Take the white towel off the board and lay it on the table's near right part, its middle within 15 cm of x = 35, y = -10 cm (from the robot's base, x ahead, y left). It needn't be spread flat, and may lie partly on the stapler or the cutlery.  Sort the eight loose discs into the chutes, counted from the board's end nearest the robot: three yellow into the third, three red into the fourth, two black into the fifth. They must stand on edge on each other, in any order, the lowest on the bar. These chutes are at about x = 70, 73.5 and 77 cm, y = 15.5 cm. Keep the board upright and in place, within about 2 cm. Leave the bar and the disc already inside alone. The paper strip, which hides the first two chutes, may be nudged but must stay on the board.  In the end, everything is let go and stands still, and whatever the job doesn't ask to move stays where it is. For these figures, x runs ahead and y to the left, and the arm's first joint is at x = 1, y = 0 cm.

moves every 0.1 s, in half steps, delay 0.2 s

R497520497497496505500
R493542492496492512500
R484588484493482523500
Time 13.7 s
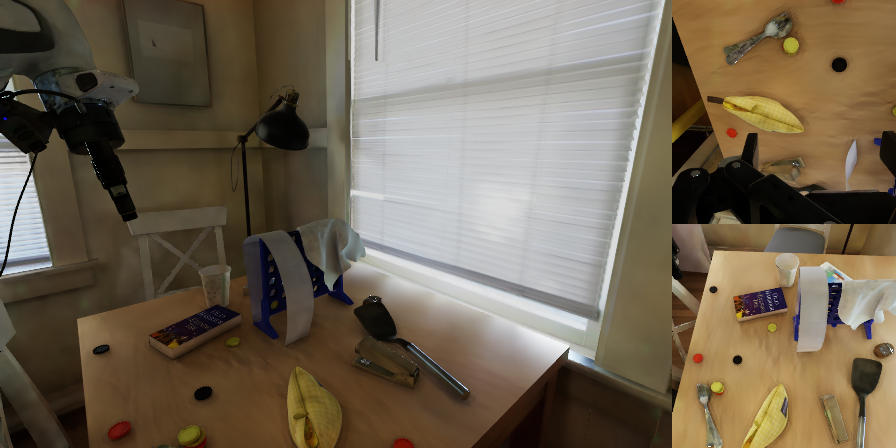C513 R419529377534593487452530582088e338443283

R477624480493472536500
R472652478493468542500
R468666475494466546500
R466670475496468544500
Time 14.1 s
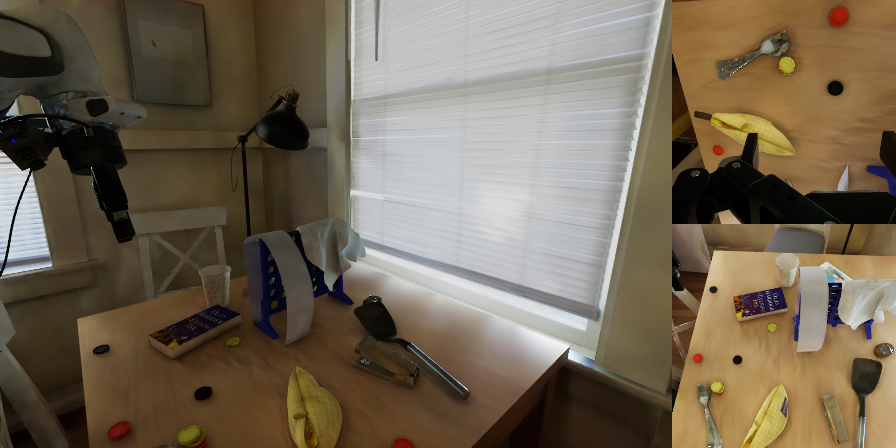C513 R417543373524596485441527576088e343440286

R466670475497470541500
R465670478500472538500
R465668478501476534500
R468668479500478532500
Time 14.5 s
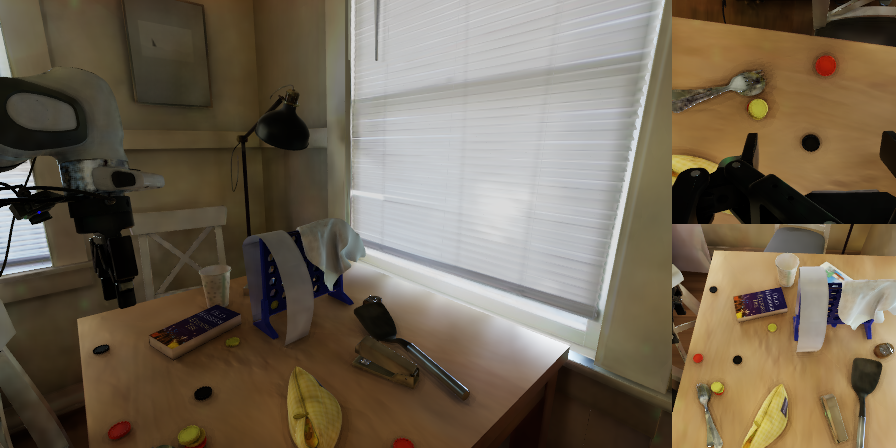C513 R413568368507599485426516565088e357433297

R468666481501480529500
R479650488499484523500
R489634493500488519500
R498604501499492515500
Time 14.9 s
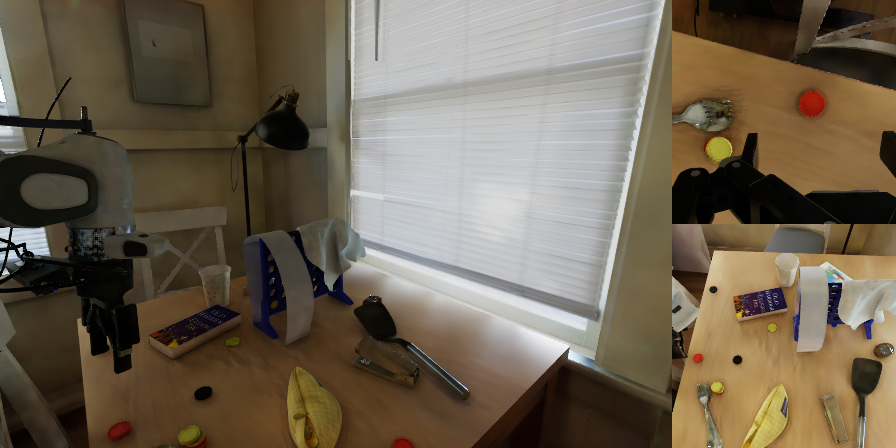C513 R408590364496599486418505557088e376431315

R505578509499496511500
R509546514
R511524513
R509510514
